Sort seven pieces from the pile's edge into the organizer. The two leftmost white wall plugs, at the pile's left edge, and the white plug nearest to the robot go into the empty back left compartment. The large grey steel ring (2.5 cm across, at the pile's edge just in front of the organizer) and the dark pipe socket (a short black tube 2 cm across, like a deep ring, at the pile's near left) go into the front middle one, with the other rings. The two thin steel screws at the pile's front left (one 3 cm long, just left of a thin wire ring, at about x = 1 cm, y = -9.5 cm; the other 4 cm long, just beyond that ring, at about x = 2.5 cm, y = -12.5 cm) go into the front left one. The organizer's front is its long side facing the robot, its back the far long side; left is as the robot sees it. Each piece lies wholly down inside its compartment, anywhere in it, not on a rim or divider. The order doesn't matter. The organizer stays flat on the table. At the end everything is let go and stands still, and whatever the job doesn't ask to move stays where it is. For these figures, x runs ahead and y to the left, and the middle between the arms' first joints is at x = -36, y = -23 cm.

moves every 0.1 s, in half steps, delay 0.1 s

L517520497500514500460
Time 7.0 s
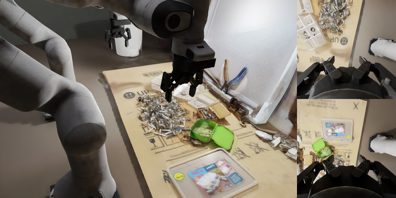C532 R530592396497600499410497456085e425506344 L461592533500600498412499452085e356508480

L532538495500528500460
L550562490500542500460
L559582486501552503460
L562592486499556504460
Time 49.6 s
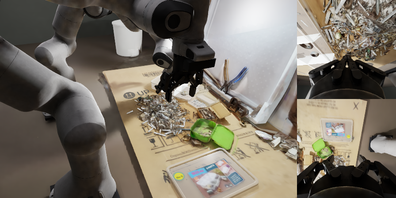C532 R530592396497600499410497456085e425506344 L517657523464586536427499431002e448525490

L483516493501510498500
L487518494499508497500
L492518497499506494500
L495518497499504494499
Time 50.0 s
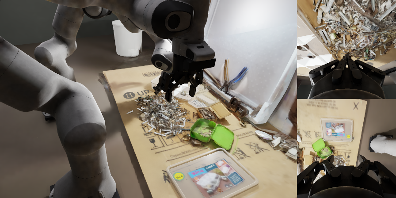C532 R530592396497600499410497456085e425506344 L515659522464585538425498434001e448525489

L497516498
L498516499
L501514498
L501512498
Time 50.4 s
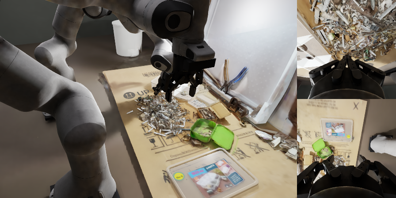C532 R530592396497600499410497456085e425506344 L514660522464585538425498434001e448525489

L501512498
L501512498
L501512498
L500510500
L498506499
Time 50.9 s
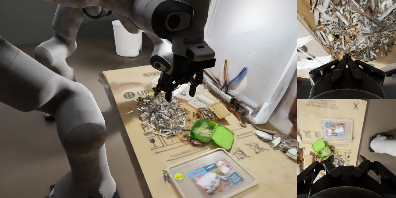C532 R530592396497600499410497456085e425506344 L515661522466586538424498435001e448525489

hold
hold
hold
L496502499
L492502502
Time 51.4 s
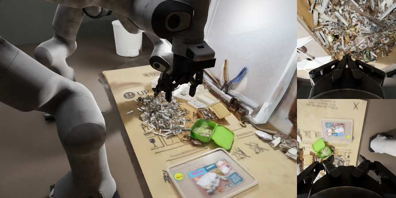C532 R530592396497600499410497456085e425506344 L515661522466586538424499435001e448525489

L487502501
L484502502
L484500502
L484500502
